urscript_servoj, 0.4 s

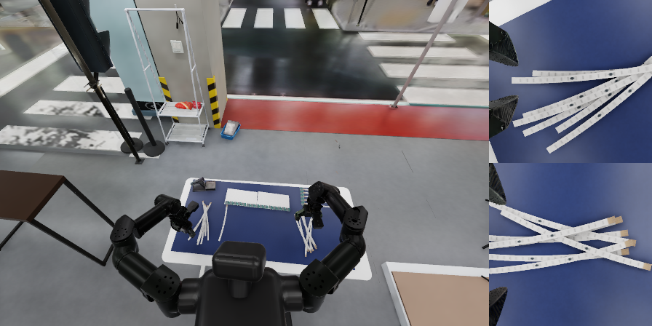R joints -84 -54 95 -65 58 -70 30, 446 -394 61, 0 0 -100, -1 100 0, 95. L joints -82 58 -94 -92 101 74 19, 390 323 45, -1 0 -100, -51 -86 0, 39. Camera -124 -23 1308, 65 0 -76, -2 -100 -2
servoj([-1.4598, -0.9356, 1.6612, -1.1302, 1.0159, -1.2211, 0.5159]) # right
rq_move(1) # right
servoj([-1.4359, 1.0128, -1.6480, -1.6052, 1.7591, 1.2874, 0.3322]) # left
rq_move(150) # left

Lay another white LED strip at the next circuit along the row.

servoj([-1.4122, 0.9989, -1.6629, -1.5869, 1.7147, 1.2513, 0.3007]) # left
rq_move(205) # left
